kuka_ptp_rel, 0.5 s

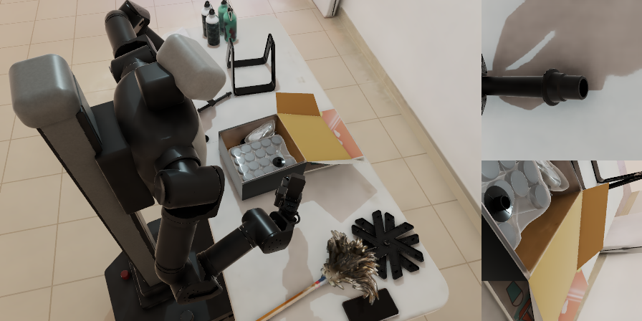R joints 19 -14 -1 -128 -1 36 50, 395 -95 171, 55 72 -42, 75 -65 -12, 0. L joints -15 90 -64 -103 -75 -6 -27, 323 520 23, 39 17 -90, -25 97 7, 15. Camera -65 -655 1242, 25 53 -81, 91 -42 0

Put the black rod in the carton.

L: PTP_REL {A1 -0.46, A2 12.30, A3 0.32, A4 -19.50, A5 -3.83, A6 -1.26, A7 -1.46}
L: GRIP(0.0)
